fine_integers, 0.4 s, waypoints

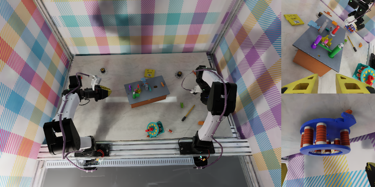R 308 -446 77, -16 -60 -78, 92 -38 10, 99. L 293 197 197, 32 -88 -34, -73 -46 51, 20. Camera -162 21 959, 49 -1 -87, -2 -100 -1
30806,-44612,7712,21918,14136,-6716,9942,29286,19722,19730,19187,-6482,8867,1963

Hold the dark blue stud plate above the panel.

30564,-44649,7768,21868,14213,-6884,10000,29848,20254,20911,19046,-7520,10148,1878
